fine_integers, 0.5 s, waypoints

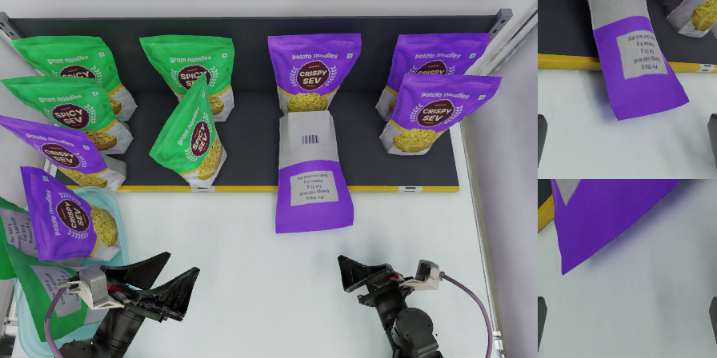R 257 -198 106, 91 22 -36, -14 -65 -74, 86. L 237 156 247, 90 -43 -2, -34 -75 57, 86. Camera 181 -22 902, 32 2 -95, 2 -100 -1
25746,-19752,10601,-20534,7324,-12485,8580,23706,15599,24725,18396,1496,15748,8580

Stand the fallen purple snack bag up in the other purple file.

30531,-14815,9268,-16953,12452,-10561,8580,23707,15599,24731,18393,1496,15750,8580
